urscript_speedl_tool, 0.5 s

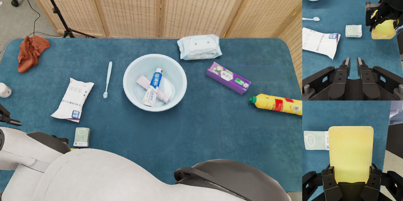R -317 724 66, -1 100 1, 0 1 -100, 57. L -444 647 163, 50 86 0, -1 1 -100, 15. Camera 826, 0 93 37, 100 0 0

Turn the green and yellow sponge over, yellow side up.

speedl(in_tool([0.003, -0.002, 0.105, -0.01, 0.01, -0.01]), a=5) # right
rq_move(166) # right
speedl(in_tool([0.000, 0.001, -0.001, 0.00, 0.00, 0.00]), a=5) # left
rq_move(212) # left
